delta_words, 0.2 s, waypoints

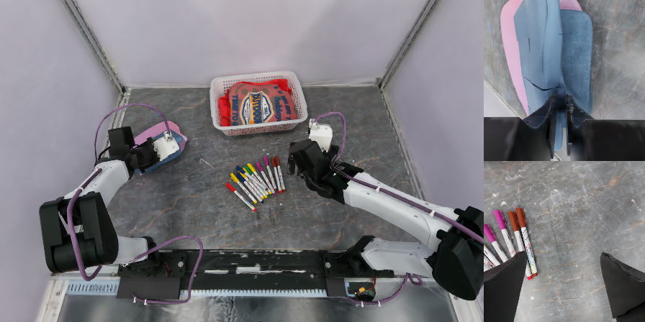R 191 722 398, 11 61 79, 99 -1 -13, 81. L -326 773 463, 23 73 64, 43 51 -74, 9. Camera 863, -2 87 49, 100 2 0

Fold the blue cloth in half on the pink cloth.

R right 0 L right 1 up 13 away 6 tipaway 6 tipleft 1 close 9
